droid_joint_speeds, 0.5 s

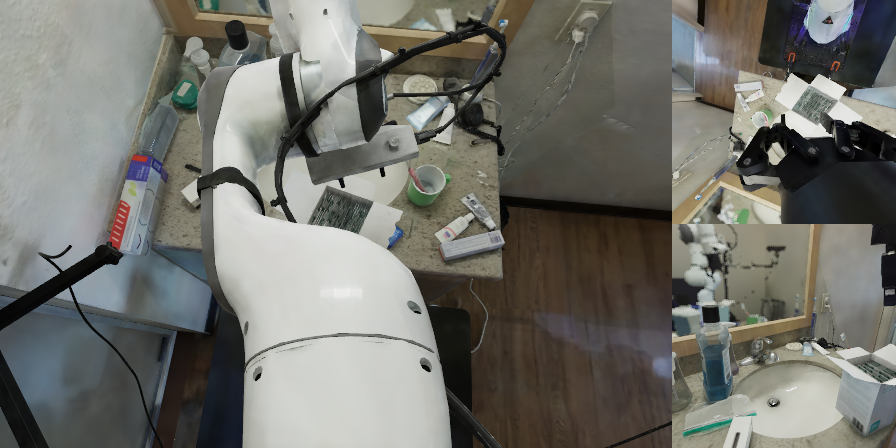R joints 3 -33 5 -141 -11 100 -7, 340 -1 308, -12 -23 -97, -28 94 -19, 64. Camera 43 26 909, 33 1 -94, 8 -100 1

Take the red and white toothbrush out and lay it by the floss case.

[0.05, 0.01, -0.54, -0.22, 0.07, 0.62, -0.89, 0.43]
